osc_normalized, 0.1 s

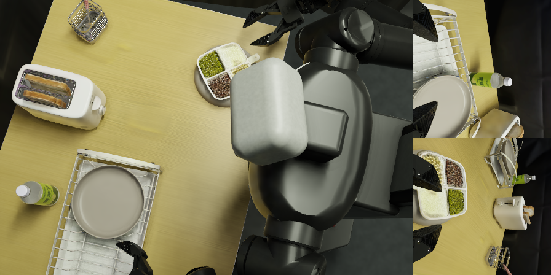R 173 -380 131, 73 54 -42, 59 -81 -1, 55. L 377 340 232, 78 -21 -58, -25 -97 1, 92. Camera 157 181 1353, 5 -18 -98, -97 -25 0

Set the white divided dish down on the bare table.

[-0.033, 0.005, -0.022, 0.002, 0.002, 0.007, -0.17, 0.000, 0.000, 0.000, 0.000, 0.000, 0.000, -1.00]
